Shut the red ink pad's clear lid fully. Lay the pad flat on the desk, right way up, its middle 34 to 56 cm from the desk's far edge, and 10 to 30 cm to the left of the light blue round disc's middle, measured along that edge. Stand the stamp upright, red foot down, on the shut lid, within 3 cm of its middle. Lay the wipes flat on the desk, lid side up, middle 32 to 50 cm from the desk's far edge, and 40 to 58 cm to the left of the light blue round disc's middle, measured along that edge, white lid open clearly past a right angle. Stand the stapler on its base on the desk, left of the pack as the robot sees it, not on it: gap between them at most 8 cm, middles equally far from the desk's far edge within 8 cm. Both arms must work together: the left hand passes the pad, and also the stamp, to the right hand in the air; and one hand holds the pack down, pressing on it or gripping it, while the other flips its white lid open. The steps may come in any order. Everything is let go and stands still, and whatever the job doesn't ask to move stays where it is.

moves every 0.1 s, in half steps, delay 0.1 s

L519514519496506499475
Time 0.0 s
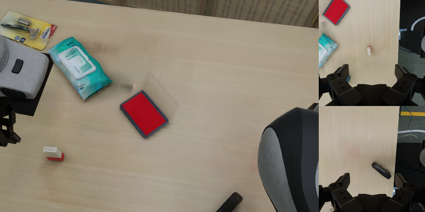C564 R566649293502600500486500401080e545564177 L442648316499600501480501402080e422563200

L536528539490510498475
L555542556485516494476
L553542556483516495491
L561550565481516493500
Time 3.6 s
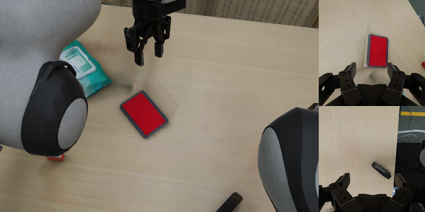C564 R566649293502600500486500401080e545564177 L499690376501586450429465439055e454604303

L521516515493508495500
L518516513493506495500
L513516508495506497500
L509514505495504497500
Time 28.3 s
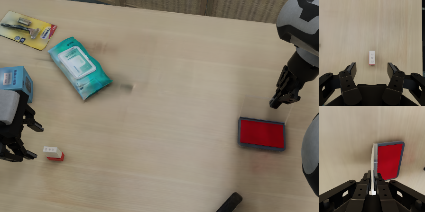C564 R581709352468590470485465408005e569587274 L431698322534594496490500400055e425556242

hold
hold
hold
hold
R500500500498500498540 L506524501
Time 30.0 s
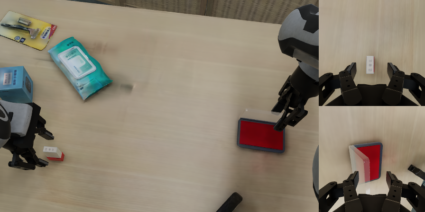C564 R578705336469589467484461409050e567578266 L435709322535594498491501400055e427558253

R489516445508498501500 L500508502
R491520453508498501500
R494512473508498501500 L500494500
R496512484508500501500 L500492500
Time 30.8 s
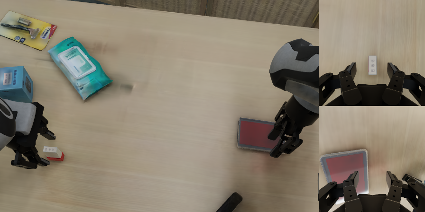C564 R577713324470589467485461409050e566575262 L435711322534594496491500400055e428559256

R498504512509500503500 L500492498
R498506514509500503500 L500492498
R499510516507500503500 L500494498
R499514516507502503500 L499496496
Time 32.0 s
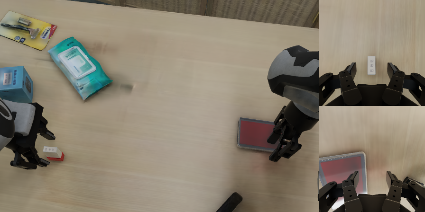C564 R577716323470590468485462409050e566575263 L435710322534594497491500400055e428559255

R499508516505502503500
R498506512
R498502510
R499498508
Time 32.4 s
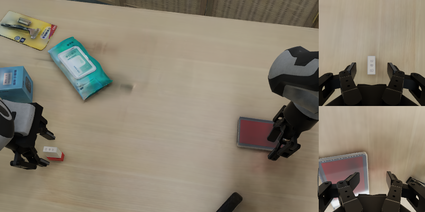C564 R576717324469590470484464408050e567576263 L435710322534594497491500400055e428559255

R499496508
R499494504
R498496502
R498496498
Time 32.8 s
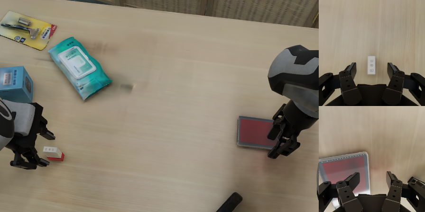C564 R577717325469590470484464408050e567576264 L435710322534594497491500400055e428559255

R497498496
R499498496
R499498496
R499498496 L500500502500500500460
R499498496 L500500502500500500460
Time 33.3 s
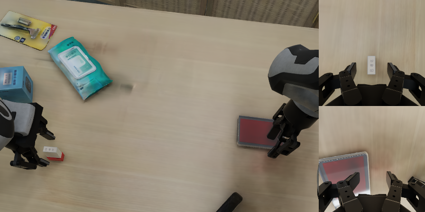C564 R577717325469590470484464408050e567576264 L435710322534594497491500400054e428559255

R499498496 L500500502500500500460
R497498496 L500500502500500500461
R497500496 L500500502500500500475
R497500496 L500500502500500500487
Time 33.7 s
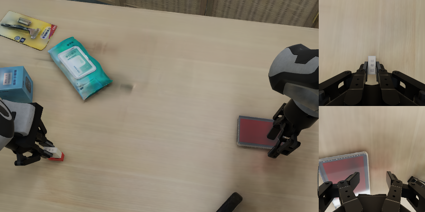C564 R576717325469590470484464408050e567576264 L435710322534594497491500400013e428558254

L500500502500500500487
L500500502500500500487
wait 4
L500470502
L500440502
L500412500
L500422498
L516420496500500502490
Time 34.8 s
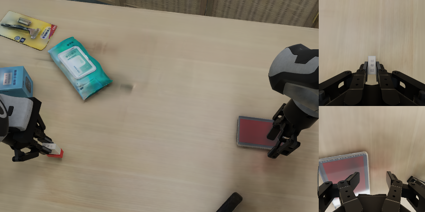C564 R576717325469590470485464408050e567576264 L435701323535594498491501400013e427557248

L531426491
L543432487497502505490
L565450488497502505490
L580470492497502505490
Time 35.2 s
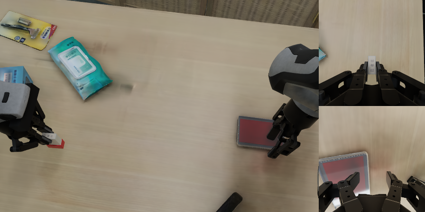C564 R576717325469590470485464408050e567576264 L441691325537593498490502401013e426556238

L592486494497502507490
L569498491495502507490
L572502497497500505490
L576500506
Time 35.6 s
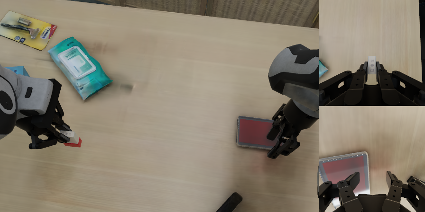C564 R576717325468590470485464408050e567576264 L452689323535594496487500401013e427556234

L591500514
L573502515
L577504516501498504490
L582508520
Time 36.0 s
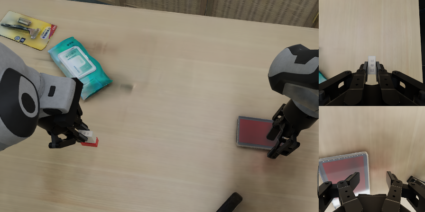C564 R576717325468590470484464408050e567576264 L463687324535594496487501401013e429556235

L594510522
L576514521
L582516522496498503490
L587518523
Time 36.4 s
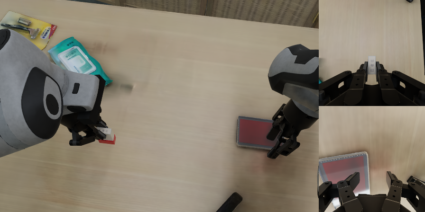C564 R576717325468590470484464408050e567576264 L473685325535594496486501401013e430556236

L599518525
L580518522
R500470500507500507500 L582518522498498502490
R500440502514502514500 L584518521
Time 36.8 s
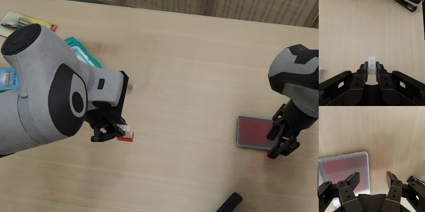C564 R576717325468590470484464408050e567575263 L484685326535594495485501401013e433556240

R500410502521502521500 L594516522
R504408499521502519500 L584516519
R491398497523502521512 L592518520
R477396497526502524512 L596518521498498502490
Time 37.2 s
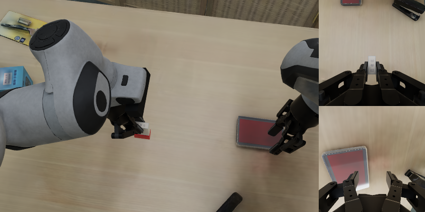C564 R576709326461589477484469406050e567572258 L494685328535594495485501401013e436557244

R464394500527500528512 L607518522
R473418498521498521500 L584518519
R458430501521498519500 L586520519
R440440505524500523500 L588520521
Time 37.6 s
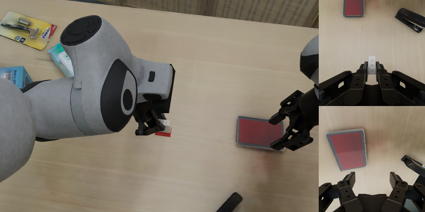C564 R571696327450586489484479404062e566566249 L507684329536593495484500401013e440558249

R422440506526500526500 L599518523
R442452503521498519500 L580520520
R442452503523498517500 L582520520501500506490
R434452508525500518500 L584522519
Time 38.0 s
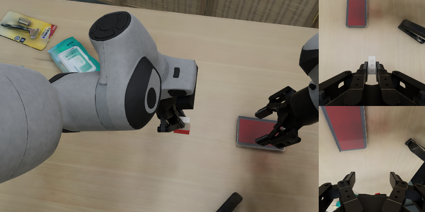C564 R560691328441580498484485402062e563564245 L518684330536593494484500401013e443560253

R423450512527502520500 L594520522501502506490
R438458508523500515500 L584520519
R434474508522500513500 L561522517
R433486512522500511500 L536524513
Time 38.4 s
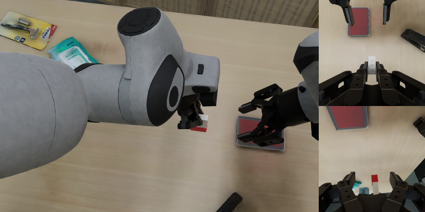C564 R549687329433574506483492402062e561562242 L528683332535593494483500401013e446561257

R445492511519500507500 L520522511
R451506510513498504500 L513520508
R461512512510496500500 L511518508
R468516515510496498500 L511516508
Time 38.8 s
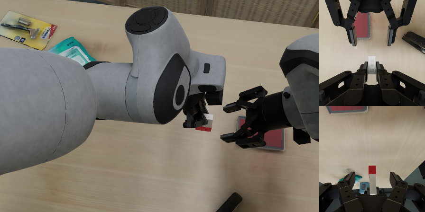C564 R540689330430571510482496402062e560562242 L529684332535594494483500401013e448562259

R478512516508496499500 L513516506
R480514517508496501500 L513512504
R485514519508496501500 L510508502
R485514521508498501500 L504504501
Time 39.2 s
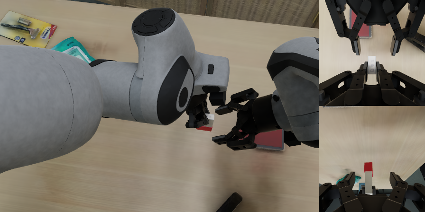C564 R537691330431571510482497402062e559562243 L531686333533594494484500401013e449563260

R485516519508498501500
R485514519506496501500 L496496499
R485514519506496501500 L496496499
R485512521508496501500 L496496499
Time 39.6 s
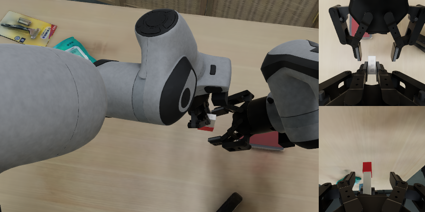C564 R535694330431571510482496402062e559563244 L531687333533594494484500401013e449564261

R487508522508496501500 L496496499
R491504522508496501500 L496496499
R495500521508496501500 L496496499
R497498521508496501500 L496496499
